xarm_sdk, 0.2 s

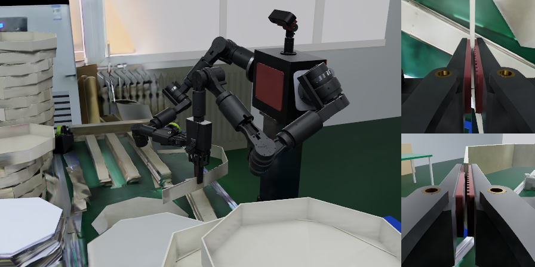R 337 -19 211, -54 84 1, 84 54 0, 2. L 449 315 221, 0 0 -100, 37 -93 0, 2. Camera 938 1678 920, -32 -88 -34, -94 34 0
right.set_servo_cartesian([337.0, -18.9, 211.5, -13.7, -89.7, -43.9])
right.set_gripper_position(19)
left.set_servo_cartesian([448.8, 314.5, 220.5, -179.9, -0.2, 21.6])
left.set_gripper_position(21)

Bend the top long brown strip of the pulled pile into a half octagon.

right.set_servo_cartesian([337.2, -19.0, 212.0, -64.9, -89.4, 9.1])
right.set_gripper_position(0)
left.set_servo_cartesian([441.1, 313.5, 220.8, -180.0, -0.3, 13.7])
left.set_gripper_position(0)
